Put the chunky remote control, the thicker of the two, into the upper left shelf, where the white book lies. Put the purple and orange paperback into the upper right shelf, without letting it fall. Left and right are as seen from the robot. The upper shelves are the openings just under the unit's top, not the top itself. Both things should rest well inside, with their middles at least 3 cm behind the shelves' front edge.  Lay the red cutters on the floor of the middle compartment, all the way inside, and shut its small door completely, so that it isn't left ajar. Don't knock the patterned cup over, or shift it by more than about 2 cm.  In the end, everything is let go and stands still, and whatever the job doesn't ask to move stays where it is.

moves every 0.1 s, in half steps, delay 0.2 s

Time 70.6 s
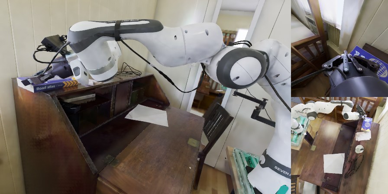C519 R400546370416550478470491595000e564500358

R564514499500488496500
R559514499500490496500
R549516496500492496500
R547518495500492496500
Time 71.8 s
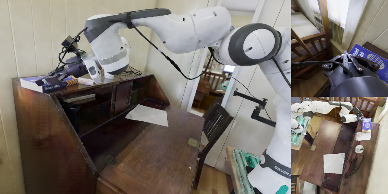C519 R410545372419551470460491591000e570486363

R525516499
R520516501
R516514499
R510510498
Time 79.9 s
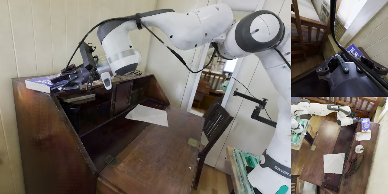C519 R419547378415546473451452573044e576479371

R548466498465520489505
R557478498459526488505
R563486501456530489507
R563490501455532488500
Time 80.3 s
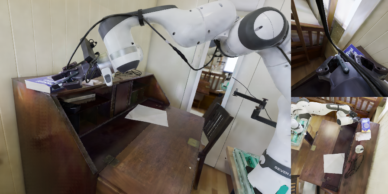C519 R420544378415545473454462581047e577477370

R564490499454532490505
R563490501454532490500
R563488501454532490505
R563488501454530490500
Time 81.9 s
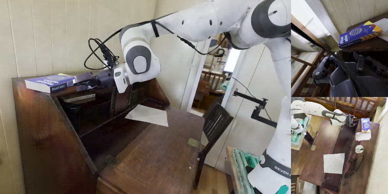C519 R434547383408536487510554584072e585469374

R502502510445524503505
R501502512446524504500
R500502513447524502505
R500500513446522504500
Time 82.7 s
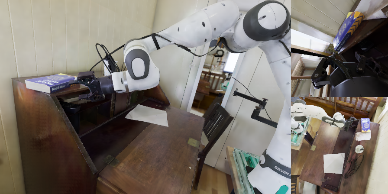C519 R434552386405531492524586545083e585472379

R466500514446524504500
R443502511446522504500
R425502506457516505500
R421504504471512503500e446568490
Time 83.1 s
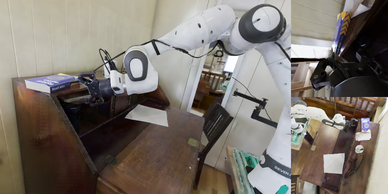C519 R431553387404528496527595515087e582476381

R427506505481508502500e448566482
R445502501489506499500
R455504500495504497500
R462504503
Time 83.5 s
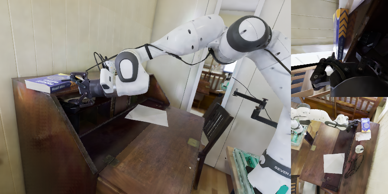C519 R422555388403525497525597503087e577483382

R469504504
R473504504
R482508504
R489510503
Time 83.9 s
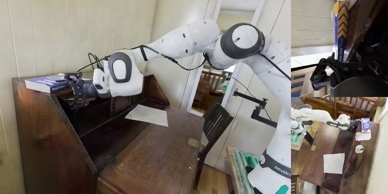C519 R417556388403526498526597500087e574488380

R495512502
R497514501
R500514500
R500512500
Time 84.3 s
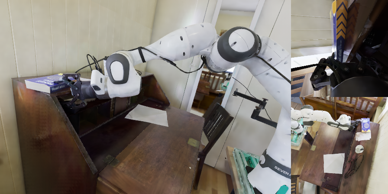C519 R415557388403525498525597500087e572491380

R500512500
R500512500
R500512500
R500512500
R503512499
R503512499
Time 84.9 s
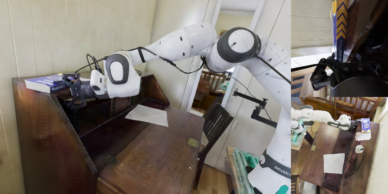C519 R415557388403525498525597500087e572491380

R503512499
R503512499
R504512497
R504512497
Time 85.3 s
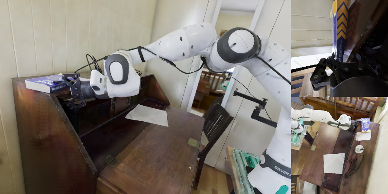C519 R415557388403525498525597501087e572492379

R504524497
R504534497
R505544498
R507552499
R518552500499496497500
R530552502500494496500
R542552501498494495500
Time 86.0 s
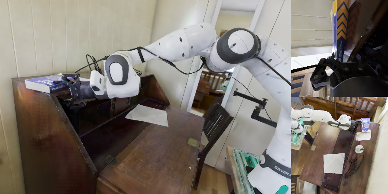C519 R414557388403524498524597501087e572492379

R552552504499492493500
R563552505498492490500
R572552508499492488500
R580552510498492486500
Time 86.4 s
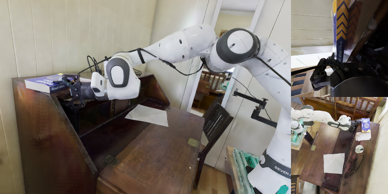C519 R414557388402520496520598502087e572492380

R582552511498490486500
R582552511501490485500
R579552512501490485500
R576552510501492485500
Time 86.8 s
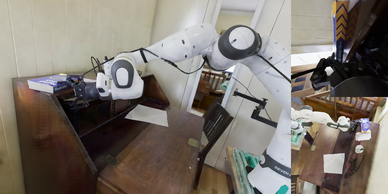C519 R418557390402520492520598502087e575489384

R572552508500492487500
R572552508500492487500
R571552507500492487500
R566552507500494487500
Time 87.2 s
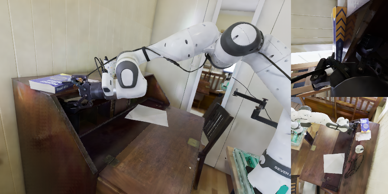C519 R421557391403520489520598503087e577486386

R561552504500496487500
R555552502500496487500
R552552500501496485500
R551552501501496485500
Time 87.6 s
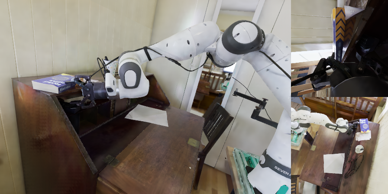C519 R424557392403520487520598503087e579485387

R549552501500498487500
R549552501500498487500
R549552501500498487500
R549552501500498487500e513480500
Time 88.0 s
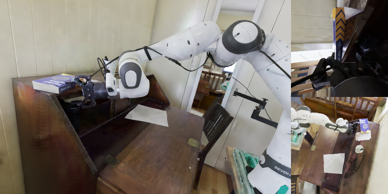C519 R424557392403520487520598503087e579485387

R530516499500502487500
R510482498500506487500
R485480494500512487500
R461476489501516489500
R451488486501516494500
R451502486501514498500
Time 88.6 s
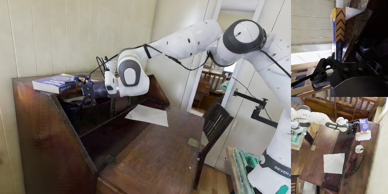C519 R423557392404525490525597502087e577485385

R464522495502510501500
R479534505504506502500
R492544512
R501560512
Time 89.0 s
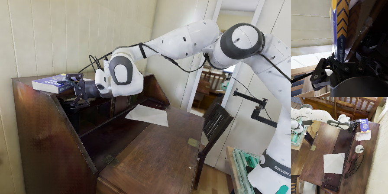C519 R417557389403526495526597500087e573488380

R513562509
R526566511502500496500
R540566509501498494500
R553566511500496491500
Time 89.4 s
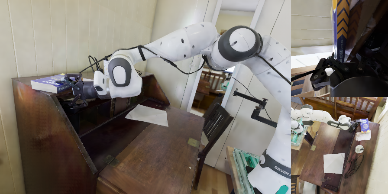C519 R416557389403522495522597501087e573490380

R566566511501494489500
R579566513502494487500
R588566513501492485500
R588566512500494482500
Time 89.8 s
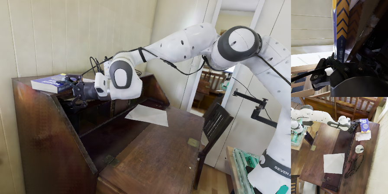C519 R417557390402519493519598502087e574489381

R586566508500494482500
R577566504500496482500
R576566501500494482500
R574566500499494484500
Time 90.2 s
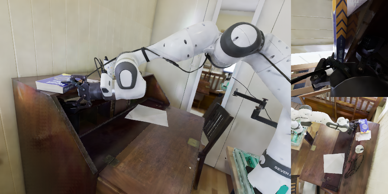C519 R420557391402519491519598502087e576486384

R575566498501494485500
R577566499501494485500
R572566496502494483500
R567566496500496482500
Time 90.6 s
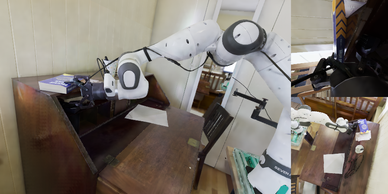C519 R423557392402519490518598502087e578484385

R561566495500496482500
R557566493500496482500
R556566495502496483500
R555566494502498483500
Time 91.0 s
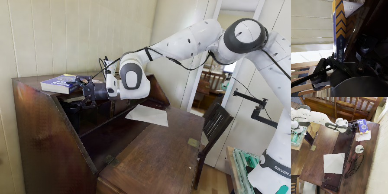C519 R425557392402519489519598503087e579483385

R555566494501498485500
R555566494501498485500
R539534495500500487500
R520504497499500488500
R524486488500504496500
R527466478500510504500
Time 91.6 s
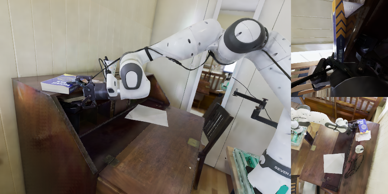C519 R425557392403519489519598503087e579483385

R541464465499514515500
R552462455501514521500
R560466457502512521500
R557470473504510518500
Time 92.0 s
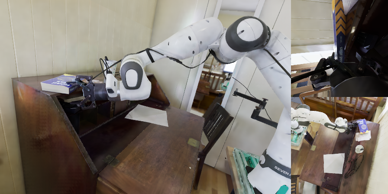C519 R426556388401515494515599499087e580481384

R544460484506510519477
R530452490506512523478
R518452496506510519478
R510462498505508512487
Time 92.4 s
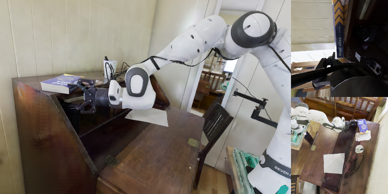C519 R429555384400506498506600498074e582478383

R504468500505506507500e512488504
R499470502504504505500e510492507
R495470502504504505500
R495474504503504504500
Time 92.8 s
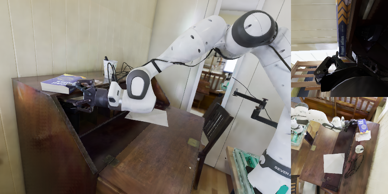C519 R429553383400502499502600499061e582477383

R497478505503504504500
R499482506
R500482504
R502482505
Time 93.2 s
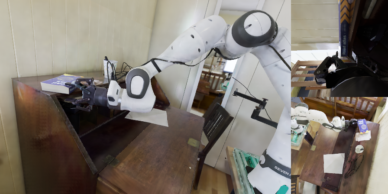C519 R428552383400501499501600499061e582477383

R502482505
R502484505
R503488504
R504492502
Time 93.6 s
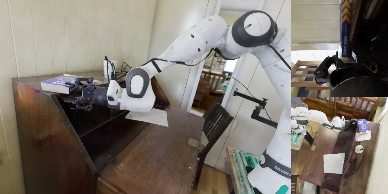C519 R428551384400500501500600500061e582477384

R503494499
R503496499
R503498499
R503498499
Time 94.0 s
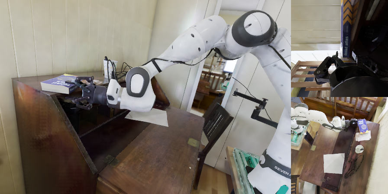C519 R428550384400500501500600500061e582477384

R503498499
R503498499
R503498499
hold
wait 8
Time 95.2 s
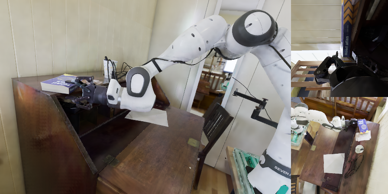C519 R428550384400500501500600500061e583477384

hold
R500500500500500500460
R500500500500500500460
R500500500500500500460
R500500500500500500460
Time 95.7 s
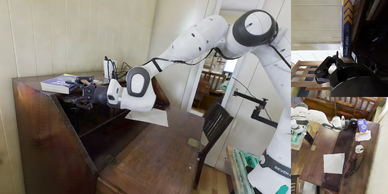C519 R428550384400500501500600500049e583477384

R498500499500500500461
R499500497500500500468
R499500497500500500468
R499500497500500500468
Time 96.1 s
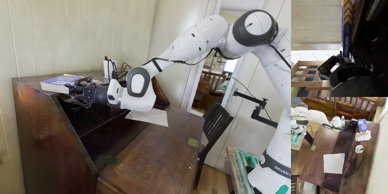C519 R429550384400500501500600500032e583477384

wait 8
R500480500
R498460499
R502426496
R505392494
R539380486
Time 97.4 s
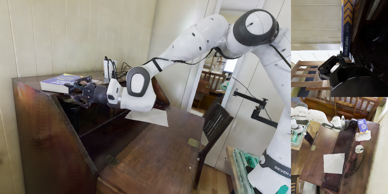C519 R428548383400500502500600500032e584475383

R572382478
R600418477
R616454481
R620478485
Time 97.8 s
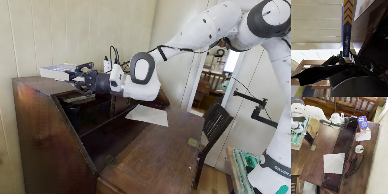C519 R433532380400499501499600500032e591466379

R594486492
R590486492e569456497
R589480489e572458492
R596476489499504506490
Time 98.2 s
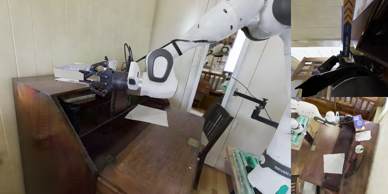C519 R446532378400502500502600501032e600457376

R576474492502504505490
R579474496502504505490
R582472497502504505490
R591470502501504507490
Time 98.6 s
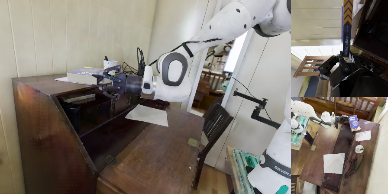C519 R459534376400503499503600499032e609453375

R573468502502504505490
R574470513504504506490
R574472522504504506490e546470393
R578474531503504508490
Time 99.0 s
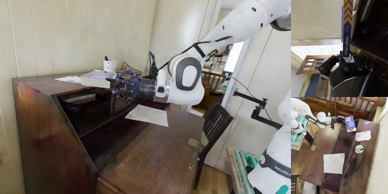C519 R472535377400503500503600499032e616448367

R559470526503502508490
R552472534503500508490e527488422
R544476541503496508490e518494444
R547484553503496508490
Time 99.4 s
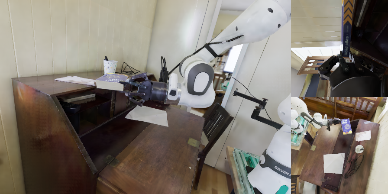C519 R484537382400503504503600499032e621445358

R533486542504494506490
R527490543502494505490
R522492545502492505490
R523494559502492505490
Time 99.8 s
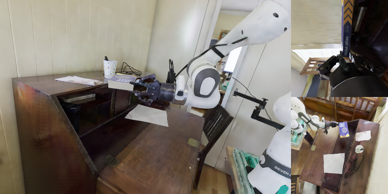C519 R491538391400502506502600499032e623444354

R515490550504494506490
R514492557501494507490
R513496558501494507490
R517500567500494509490
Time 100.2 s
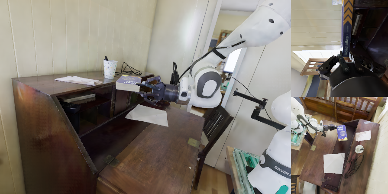C519 R498541401400503507503600500032e623444357

R509496556500494509490
R509498561500494509490
R510500564500494509490
R513500574503494508490
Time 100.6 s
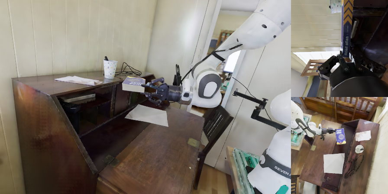C519 R504544410400504507504600499032e624445363

R506494564503494508490
R505494570504496509490
R505494574504496509490
R510498582504494509490
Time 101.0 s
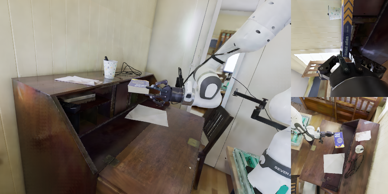C519 R509548418400504507504600498032e625446370

R503494569506494510490
R506496575505496512490e510524577
R508498581505496512490e510526577
R512502585504496509490
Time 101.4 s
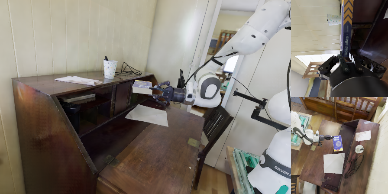C519 R515551428400504508504600498032e627447378

R503500569505494507490
R505502570505494507490
R507504573504494509490
R514506586504494509490
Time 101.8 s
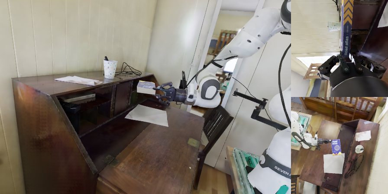C519 R520553438401504509503600498032e628450385

R509502574503494508490
R513504581503496508490
R516506582503496508490
R521508590503494508490
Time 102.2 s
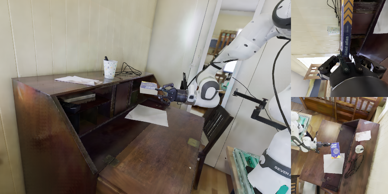C519 R524556447401504510503600499032e630452391

R514504577503494508490
R517506581503494508490
R518508583503496508490
R523510591503496508490
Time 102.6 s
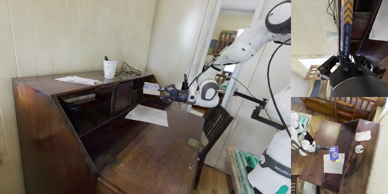C519 R530559458401504510503600499032e633456398

R516506578503496508490
R521508583503496508490
R522510583503494508490
R527514592503494508490
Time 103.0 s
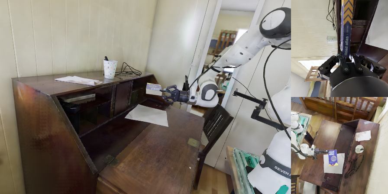C519 R534562468401503511503600499032e635460404

R521508578503494508490
R521512583503496508490
R520514587503496508490
R523516595504496506490
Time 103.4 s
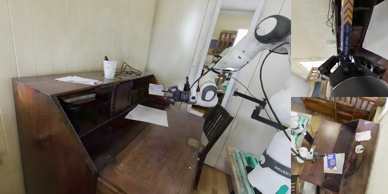C519 R539565478401503512503600498032e637465409

R519510582504496506490
R513512588505496507490
R507514591505496507490
R503516598504496506490
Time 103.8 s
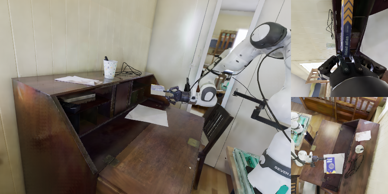C519 R544568488401503513503600498032e638470414

R501514586504496506490
R493514580504496506490
R487512570504498506490
R481512564503496504490e487552534
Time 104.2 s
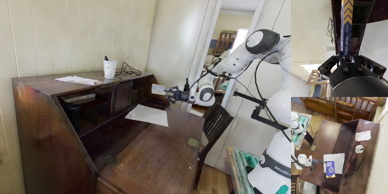C519 R545569498401502514502600499032e639475419

R481510558e487548529
R482508552504496502490
R484506544
R489508539
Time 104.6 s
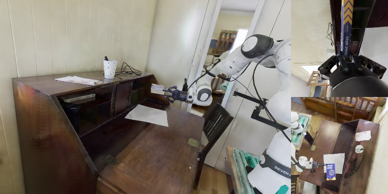C519 R544571506401501514501600498032e638480422

R492508538
R492510537
R491510536504498502490
R491510531
